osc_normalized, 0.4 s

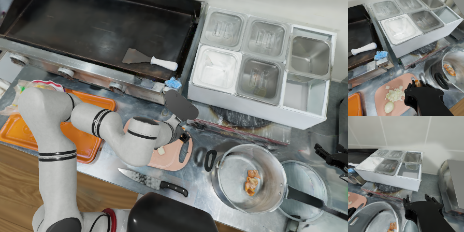R 409 -407 310, 71 22 -67, 29 -96 0, 62. L 338 53 258, 38 -16 -91, -44 -90 -3, 20. Camera 146 20 901, 34 11 -93, 31 -95 0

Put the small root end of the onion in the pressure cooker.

[0.000, 0.000, 0.000, 0.000, 0.000, 0.000, -1.00, -0.036, -0.138, -0.019, -0.008, 0.019, -0.052, 0.56]
